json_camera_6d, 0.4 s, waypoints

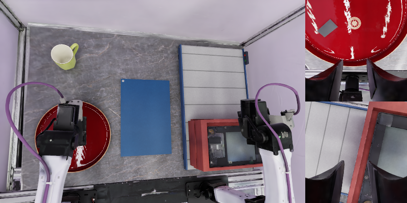R 373 71 750, 54 -13 83, 23 97 0, 39. L -292 136 708, -25 0 97, 97 2 25, 40. Camera 900, 23 -13 -96
{"right": {"position": [0.373, 0.071, 0.750], "rotation": [0.808, -0.186, -0.559, 0.225, 0.974, 0.001], "gripper": 0.039}, "left": {"position": [-0.292, 0.136, 0.708], "rotation": [0.015, -1.000, 0.002, 0.969, 0.016, 0.247], "gripper": 0.040}}

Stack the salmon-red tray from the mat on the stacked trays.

{"right": {"position": [0.368, 0.070, 0.728], "rotation": [0.712, -0.425, -0.559, 0.514, 0.858, 0.002], "gripper": 0.040}, "left": {"position": [-0.292, 0.137, 0.707], "rotation": [0.015, -1.000, -0.001, 0.969, 0.015, 0.246], "gripper": 0.040}}
